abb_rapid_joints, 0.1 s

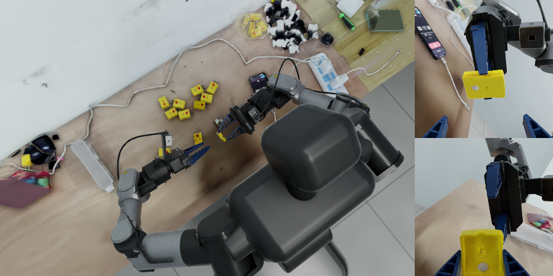R joints -22 -34 32 -69 47 -77 -49, 277 -2 169, -11 99 -1, 91 11 40, 33. L joints -36 57 -69 -72 -7 -68 -13, 280 84 177, -3 -100 -9, -51 -6 86, 60. Camera 78 207 1336, 19 -13 -97, -57 -82 0
T_ROB_R: MoveAbsJ [-21.7,-34.1,31.9,-68.6,47.1,-76.7,-48.7], vmax, fine, tool0;
T_ROB_R: g_MoveTo 32.5;
T_ROB_L: MoveAbsJ [-36.2,56.7,-69.4,-72.5,-6.8,-68.4,-13.4], vmax, fine, tool0;
T_ROB_L: g_MoveTo 59.9;

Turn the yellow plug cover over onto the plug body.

T_ROB_R: MoveAbsJ [-20.0,-31.3,29.0,-63.9,44.6,-81.5,-57.7], vmax, fine, tool0;
T_ROB_R: g_MoveTo 21.2;
T_ROB_L: MoveAbsJ [-32.9,52.8,-66.2,-73.1,-7.0,-67.3,-13.2], vmax, fine, tool0;
T_ROB_L: g_MoveTo 61.3;
